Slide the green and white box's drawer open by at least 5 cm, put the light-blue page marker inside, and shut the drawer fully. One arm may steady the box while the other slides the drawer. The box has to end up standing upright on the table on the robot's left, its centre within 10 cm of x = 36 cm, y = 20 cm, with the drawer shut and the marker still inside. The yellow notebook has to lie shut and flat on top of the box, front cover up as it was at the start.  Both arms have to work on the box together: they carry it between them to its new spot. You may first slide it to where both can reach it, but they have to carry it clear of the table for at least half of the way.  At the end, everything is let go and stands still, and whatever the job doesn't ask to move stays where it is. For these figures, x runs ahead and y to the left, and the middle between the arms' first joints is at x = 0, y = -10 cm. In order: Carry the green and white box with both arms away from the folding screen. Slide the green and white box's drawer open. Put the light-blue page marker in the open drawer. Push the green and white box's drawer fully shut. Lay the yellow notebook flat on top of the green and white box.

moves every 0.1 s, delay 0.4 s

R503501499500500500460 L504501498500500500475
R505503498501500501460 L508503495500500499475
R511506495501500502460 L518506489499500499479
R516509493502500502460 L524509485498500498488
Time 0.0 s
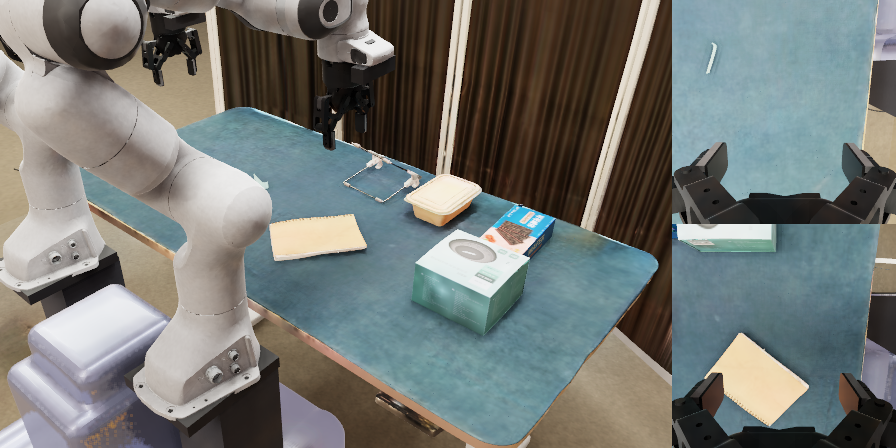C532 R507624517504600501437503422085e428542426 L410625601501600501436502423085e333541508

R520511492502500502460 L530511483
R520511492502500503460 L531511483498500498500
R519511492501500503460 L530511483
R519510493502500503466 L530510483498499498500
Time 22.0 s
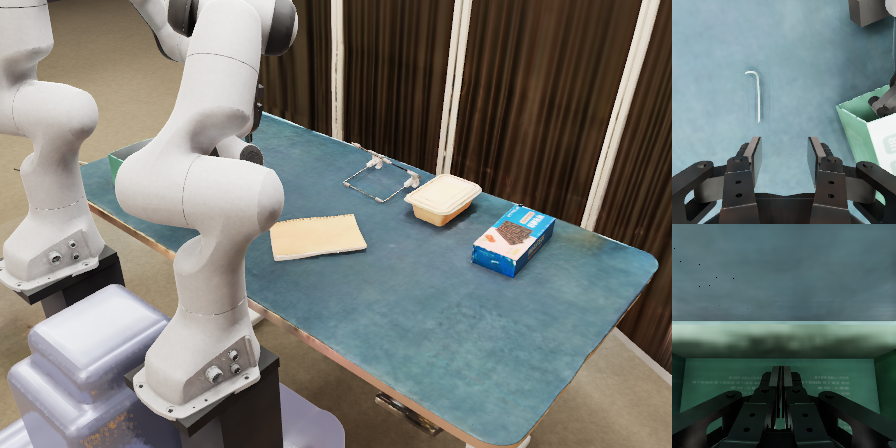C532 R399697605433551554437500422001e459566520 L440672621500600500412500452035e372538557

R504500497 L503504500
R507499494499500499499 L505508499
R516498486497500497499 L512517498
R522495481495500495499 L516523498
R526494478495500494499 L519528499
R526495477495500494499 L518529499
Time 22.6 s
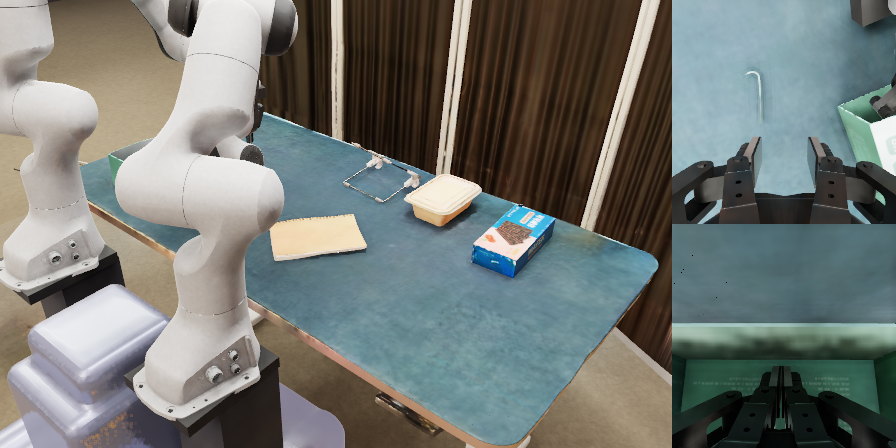C532 R400697604433551554437500422001e459565518 L441674621500600499412500452035e373539560

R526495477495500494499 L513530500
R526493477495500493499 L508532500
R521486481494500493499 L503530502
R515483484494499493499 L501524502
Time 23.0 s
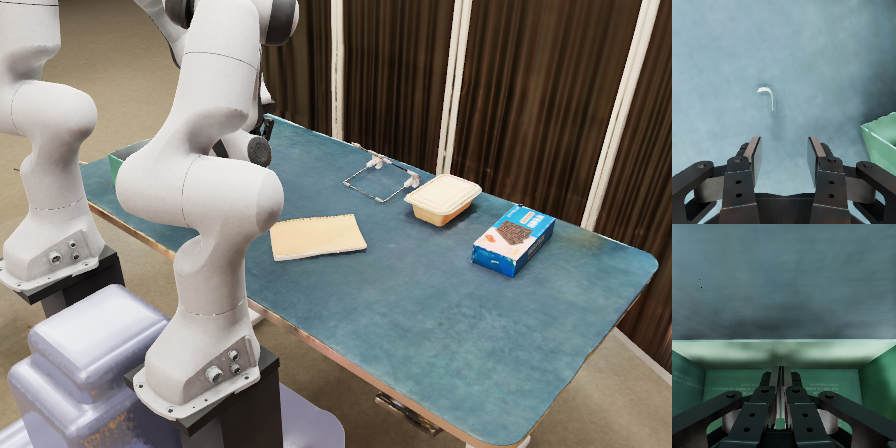C532 R410696596438560550437500422001e459559514 L448684620500600499412500452035e378544568

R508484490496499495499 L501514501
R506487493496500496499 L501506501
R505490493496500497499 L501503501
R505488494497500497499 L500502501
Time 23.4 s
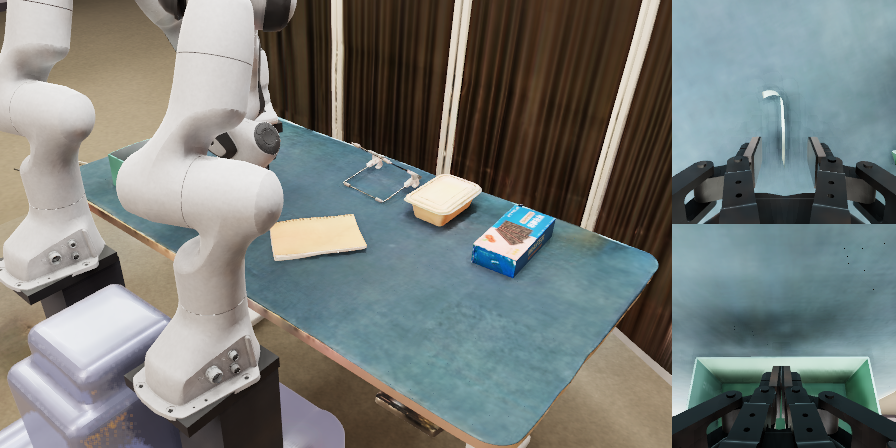C532 R419692589445570545437500422001e458553507 L450697620500600499412500452035e382550576

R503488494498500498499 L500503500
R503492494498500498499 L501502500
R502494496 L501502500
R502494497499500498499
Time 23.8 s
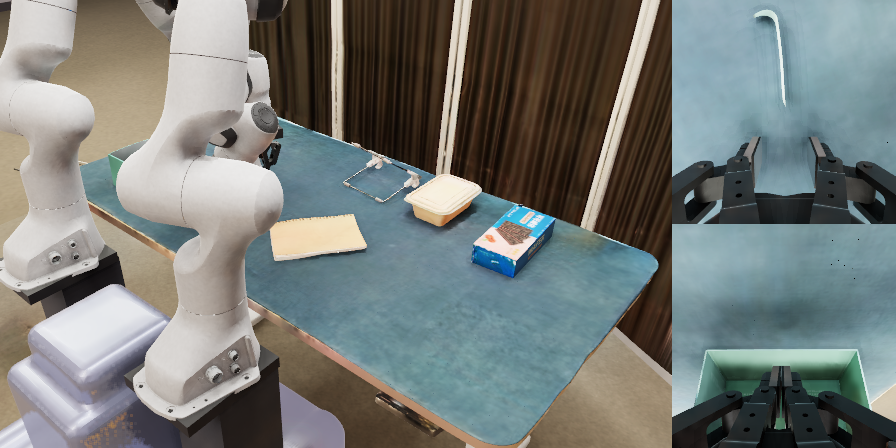C532 R421687587448575541437500422001e457548502 L450699620500600499412500452035e384551578

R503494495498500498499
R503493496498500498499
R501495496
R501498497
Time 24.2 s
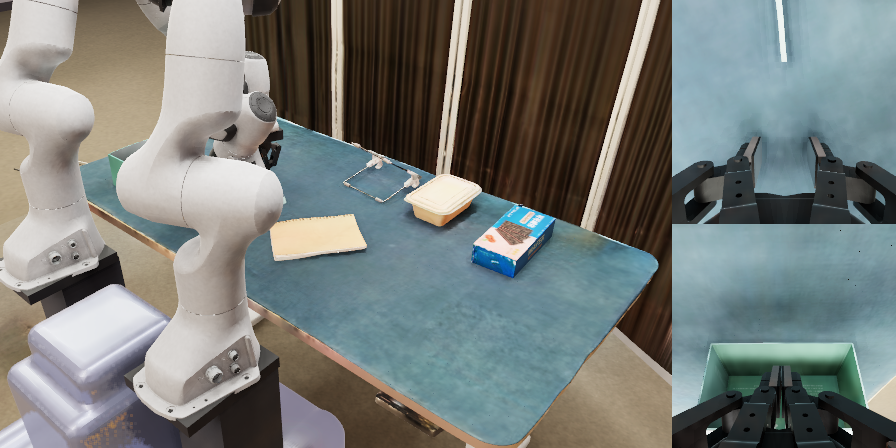C532 R423684586451577540437500422001e455546498 L450699619500600499412500452035e384552578

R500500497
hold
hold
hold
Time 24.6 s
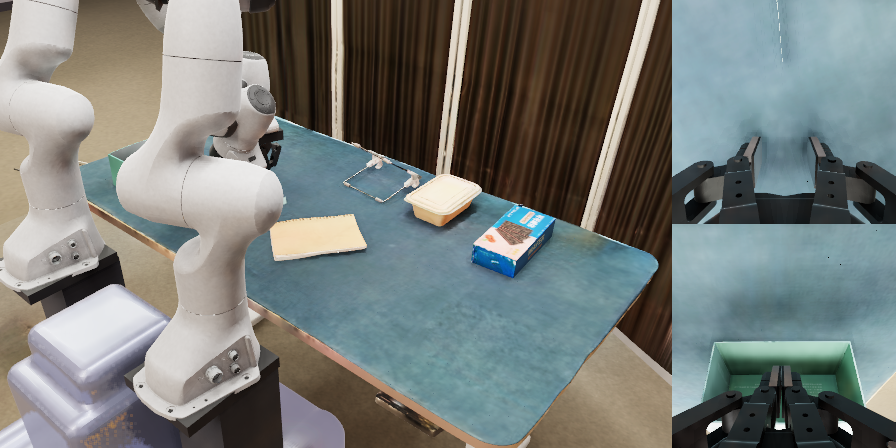C532 R423683585452579539437500422001e455545496 L450699620500600500412500452035e384552578

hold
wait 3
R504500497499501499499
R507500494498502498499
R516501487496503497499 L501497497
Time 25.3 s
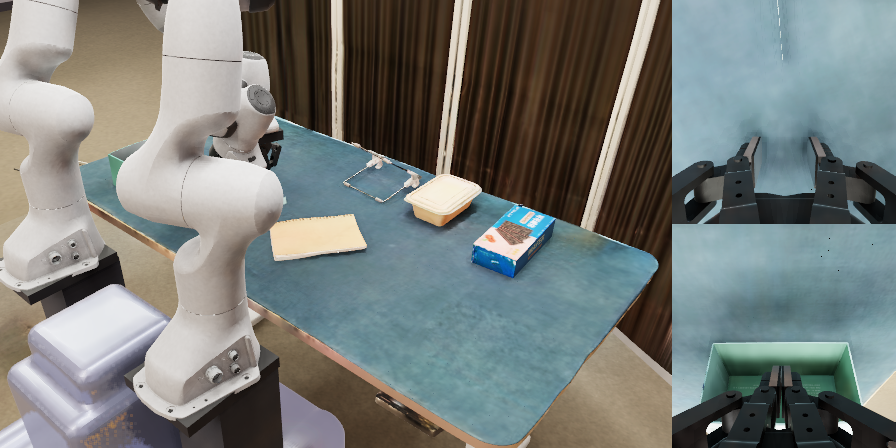C532 R423683585452579539437499422001e455544496 L450699620500600500412500452035e384552578

R522501483495505497499 L503495494
R527502479495506497499 L508489485
R527501479495507497499 L512484479
R526501478494507496499 L515485473500498501500
R527501478494506496499 L515490473500496501500
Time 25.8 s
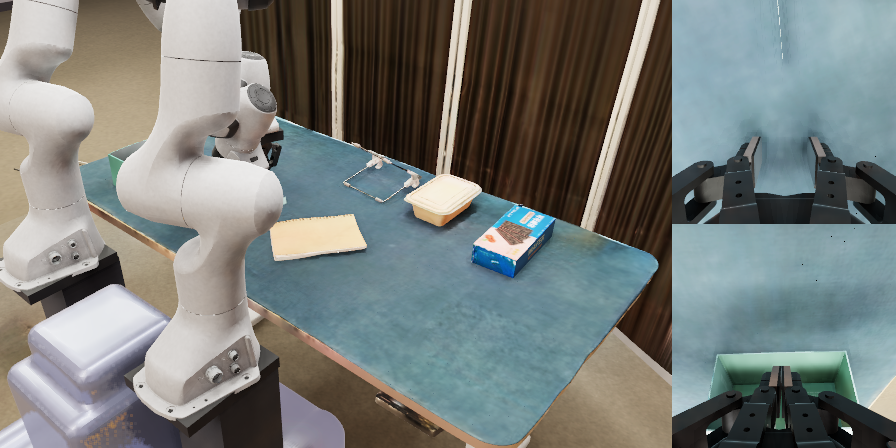C532 R429683581456582537433498426001e454543493 L451699619500600500412500452035e384551577

R527501478494506496499 L516498471500495500500
R528502478494507497499 L516501472499495500500
R527501479494507496499 L513506477500496500500
R526501479495506496499 L510510483500497500500
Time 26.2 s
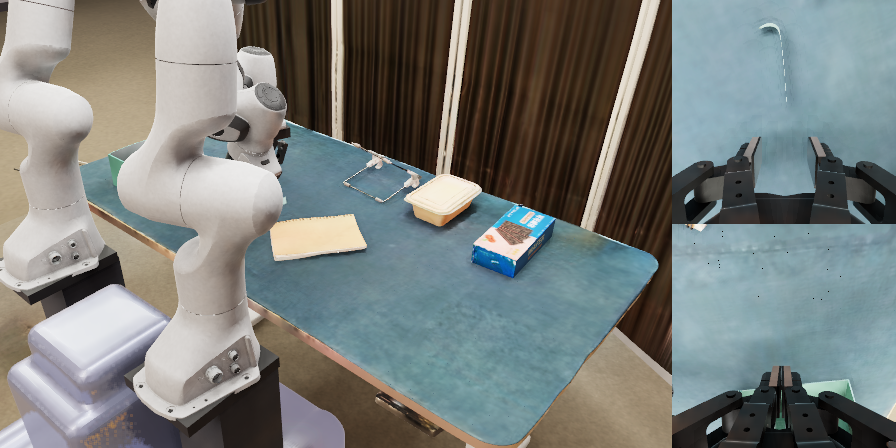C532 R442684570465587534425496434001e454540487 L458694608499600500414500449035e386549571

R527501479495506496499 L505513492
R527501478494507497499 L503513497
R528501478494507497499 L501507501
R527501479494506496499 L501503500
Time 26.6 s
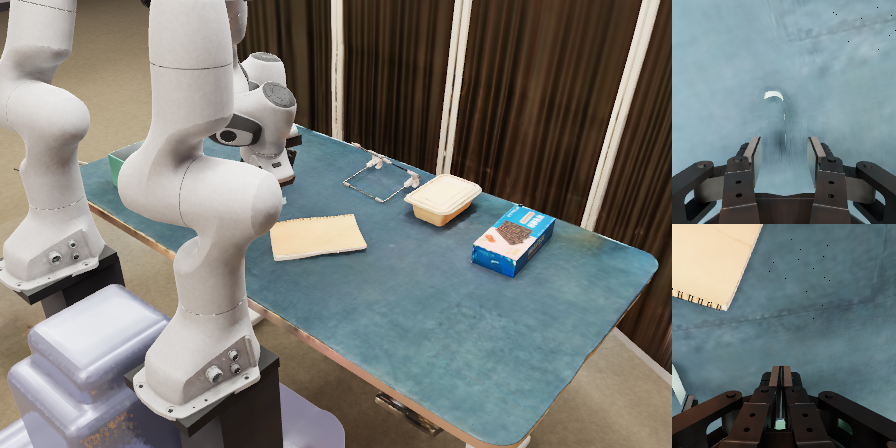C532 R452684563472591531419495441001e454538482 L462696599499600500417500445035e389549569

R527501479494506496499
R527501479494506496499
R527501479495507496499
R528501478495507496499
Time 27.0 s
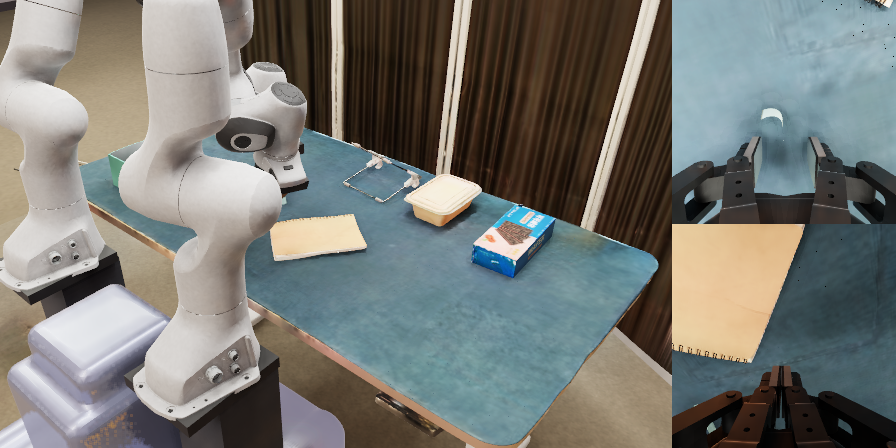C532 R463685554479594526414494450001e454536477 L463699598500600500417500444035e392551571

R527501478494506496499
R528500479494506497499
R527500479494507497499
R526501480494506497499
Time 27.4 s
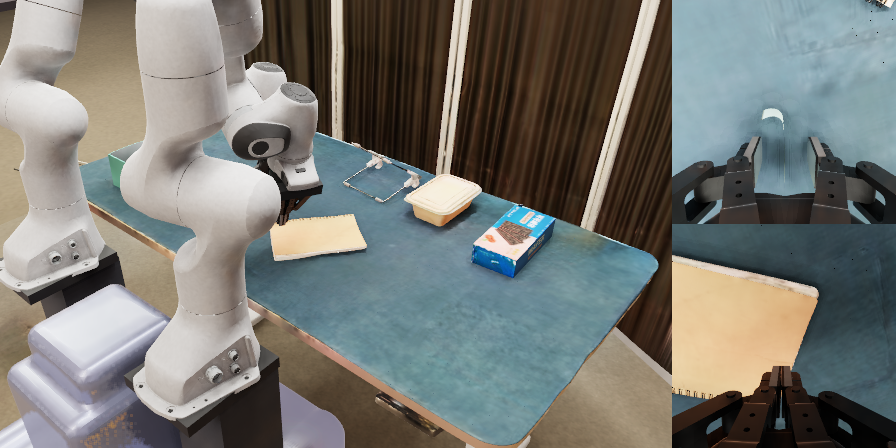C532 R474686545486597520409495460001e455535473 L463699598500600500417500444035e392551571

R516501488496503497499
R513500490497503498499
R513500491498504498499
R516500488497504498499
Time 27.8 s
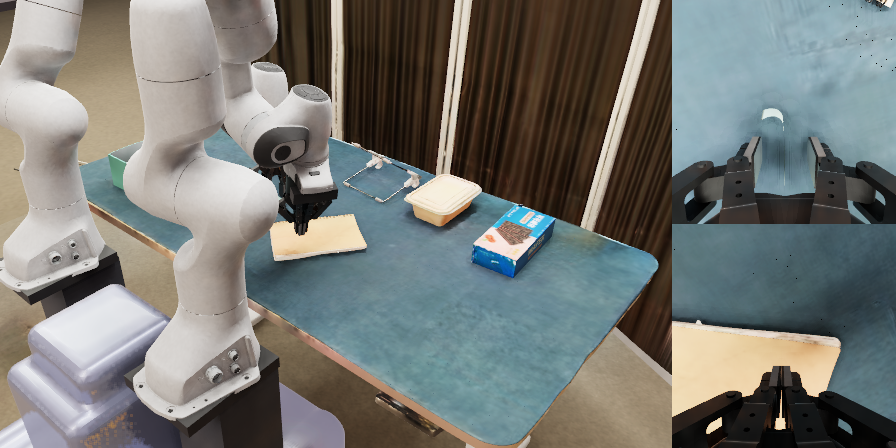C532 R486686535493599512405497469001e457535470 L463699598500600500417500444035e392551571

R512500491498502498499
R508500494498502499499
R507500495
R508500495498501499499
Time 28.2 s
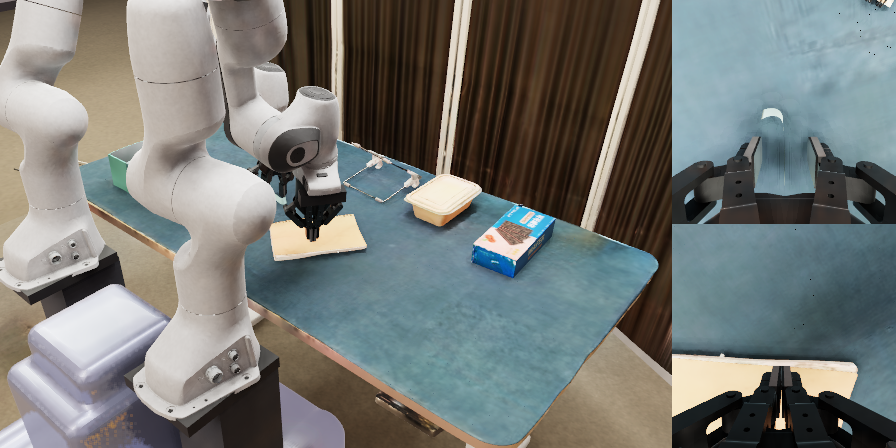C532 R491687531495600509403498474001e458535469 L463699598500600500417500444035e392551571

R507499496
R506499497499502499499
R506499497499502499499
R505500497
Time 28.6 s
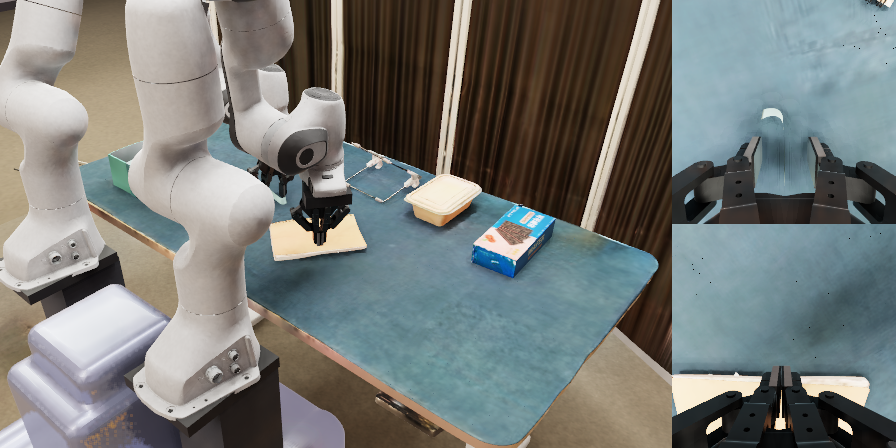C532 R494687528497600506403499476001e458535468 L463699598500600500417500444035e392551571

R503500498
hold
hold
hold
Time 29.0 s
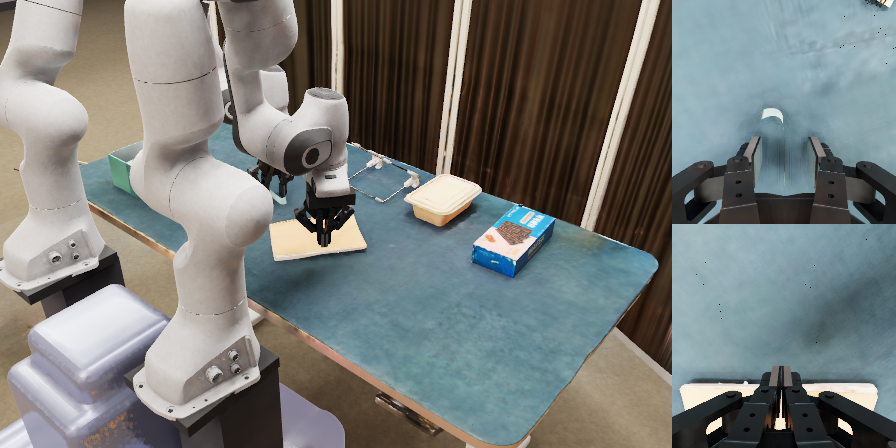C532 R496687527498600505402499478001e459534468 L463699598500600500417500444035e392551571

L500500500500500500465
L500500500500500500465
L500500500500500500469
L500500500500500500478
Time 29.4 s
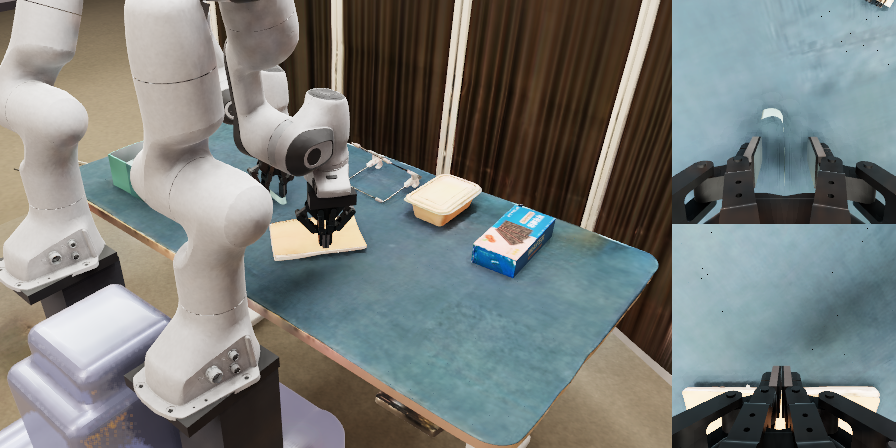C532 R496687527498600505402499478001e459534468 L463699598500600500417500444033e392551571

L500500500500500500488
hold
hold
hold
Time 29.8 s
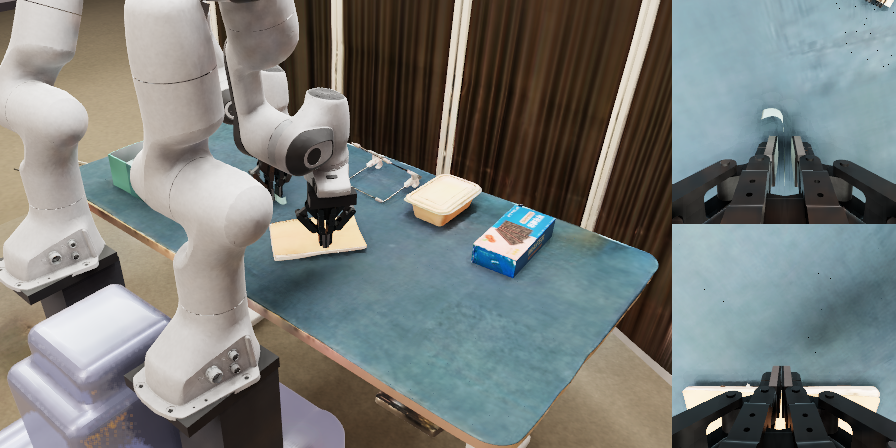C532 R496687527498600505402499478001e459534468 L463699598500600500417500444003e392551571

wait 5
L500496500
L500491500
L498481501
L495474500
L490469501
L488469502
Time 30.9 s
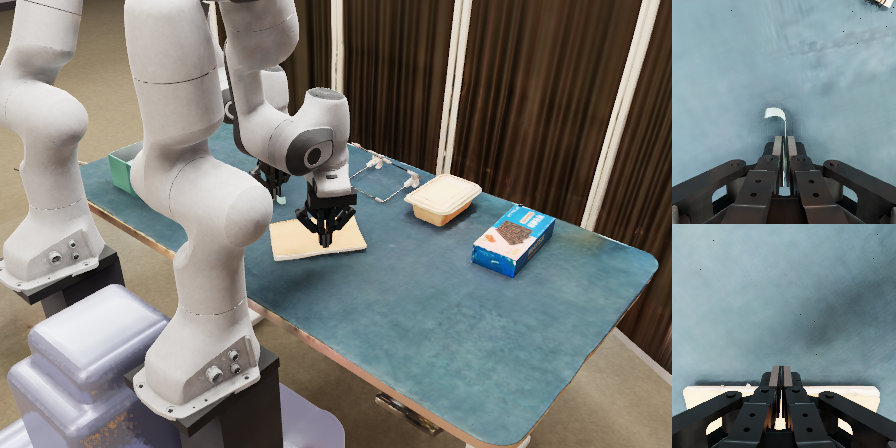C532 R496687527498600505402499478001e459534468 L463698599500600500417500445002e390549569

L486469503
L486470502
L487471501
L488473502
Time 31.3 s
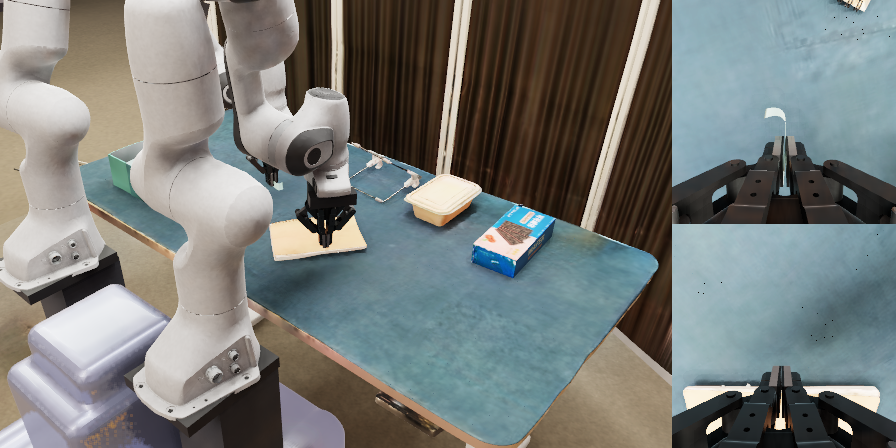C532 R496687527498600505402499478001e459534468 L460684600500600501417500444002e383543562

L492481502
L494488501
L498496499
hold
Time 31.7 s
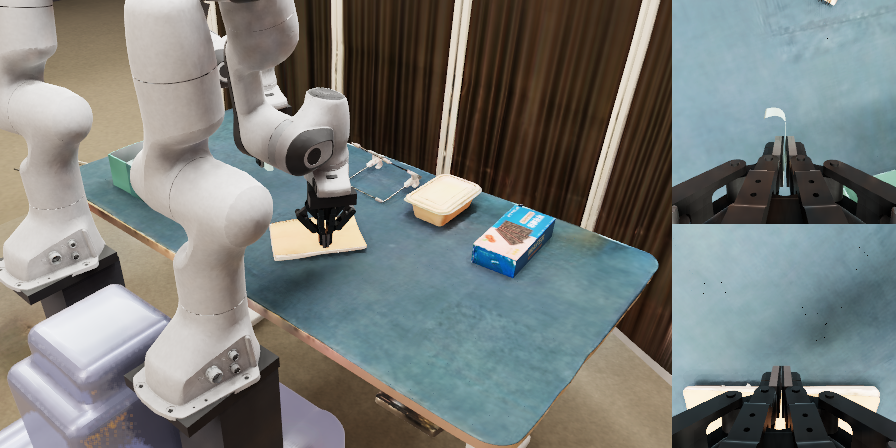C532 R496687527498600505402499478001e459534468 L455674601499600501417500445002e377539554

hold
hold
hold
L495500501
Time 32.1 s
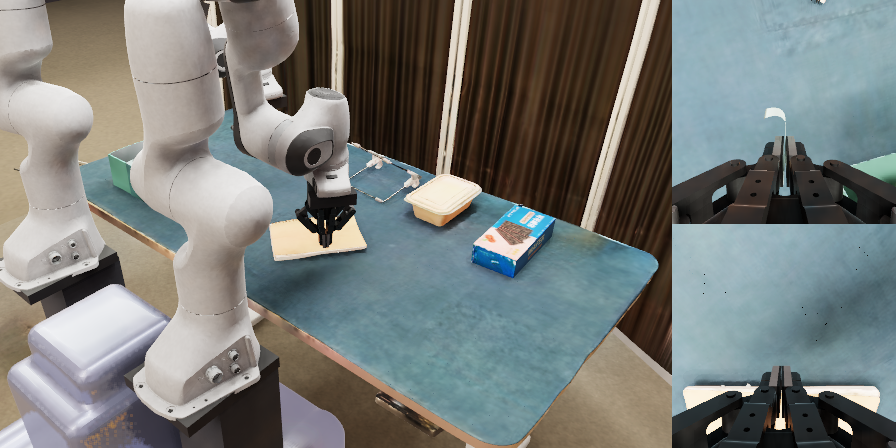C532 R496687527498600505402499478001e459534468 L453671602499600500417500445002e375537550

L491500502500499500498
L480500506500498500498
L473500509500497499498
L466500511500496499498
L465500510500496500498
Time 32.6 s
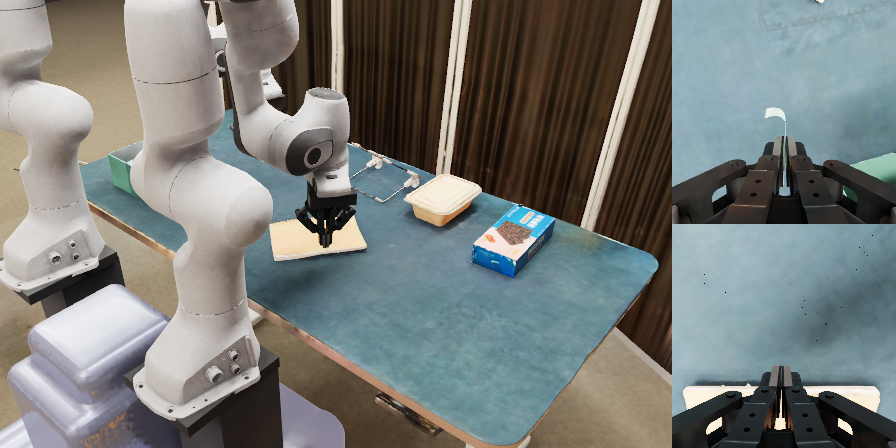C532 R496687527498600505402499478001e459534468 L452671602499600500417499444002e374537549

L467500509500497500498
L468500510500497500498
L466500511500497499498
L467500510500497499498
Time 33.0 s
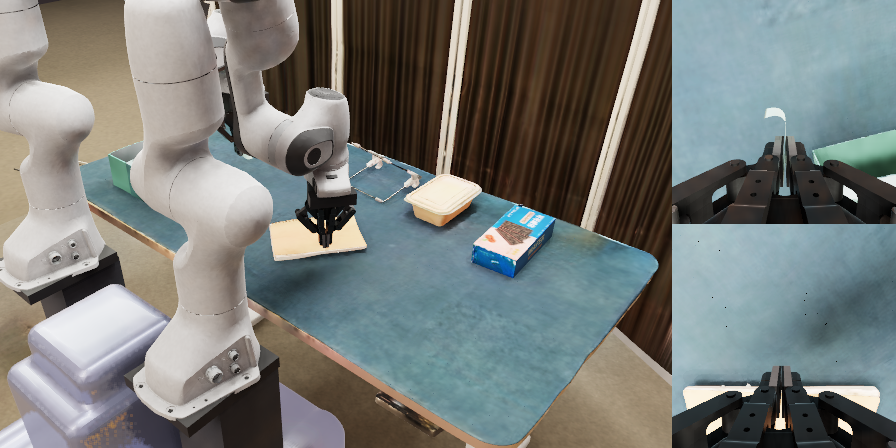C532 R496687527498600505402499478001e459534468 L437671606499600500421499439002e370535545

L467500510501496499498
L467501510501496500498
L467500510500497500498
L467500511500497500498
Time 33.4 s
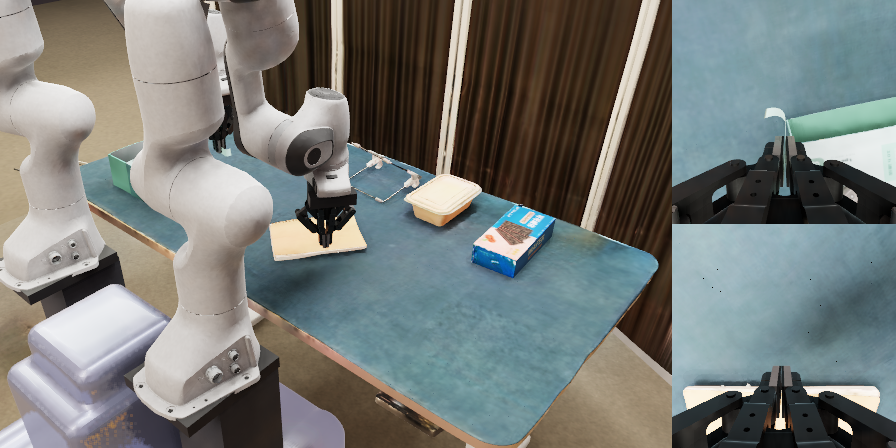C532 R496687527498600505402499478001e459534468 L425671610500600499423500436002e367534541

L467499511500497500498
L467500510500497500498
L466500511500497500498
L466500511501497500498
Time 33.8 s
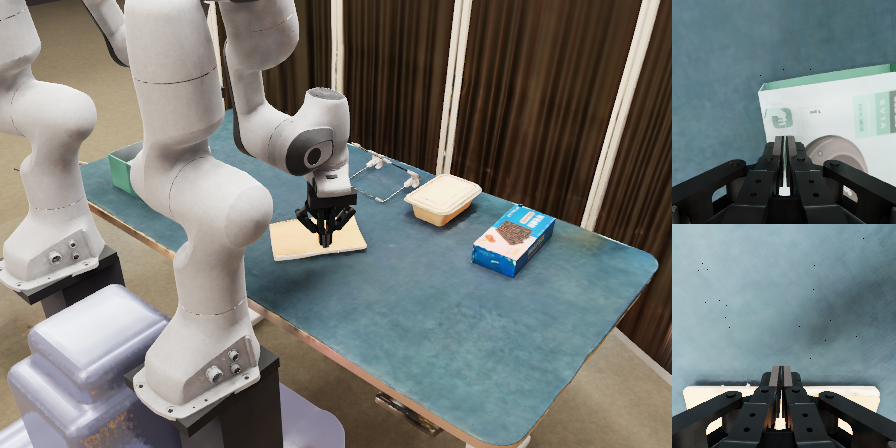C532 R496687527498600505402499478001e459534468 L411671614500600500427500432002e363534539

L467500510501497500498
L467500510500496500498
L468500510500497500498
L471500510500498500498
